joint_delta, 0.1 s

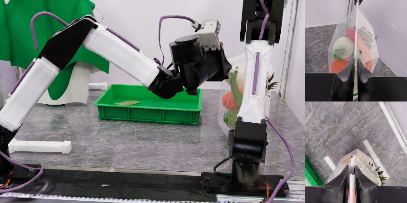R joints -12 117 133 -74 11 19, 449 -416 263, 49 -28 -83, -53 -85 -3, 8. L joints -80 129 93 49 -48 0, 232 -273 245, 85 -51 14, -53 -83 18, 2. Camera -733 -149 489, 93 8 -35, 9 -100 0

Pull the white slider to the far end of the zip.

R499498496523510498492 L496501503499497495498
